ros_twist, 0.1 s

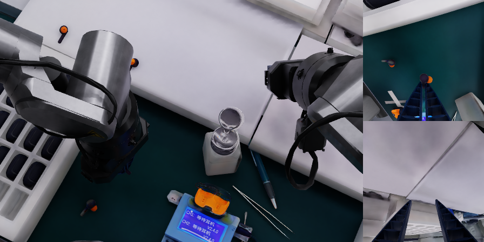R 542 -30 114, 44 29 -85, -52 86 3, 44. L 282 151 53, -9 -2 -100, 97 -21 -8, 4. Camera 146 -20 861, 29 14 -95, 43 -90 0

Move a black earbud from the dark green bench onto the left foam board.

right_twist: {linear: {x: 0.000, y: 0.000, z: 0.000}, angular: {x: 0.00, y: 0.00, z: 0.00}}
right_gripper: {position: 0.045}
left_twist: {linear: {x: 0.158, y: 0.013, z: 0.074}, angular: {x: 0.07, y: -0.17, z: 1.62}}
left_gripper: {position: 0.000}
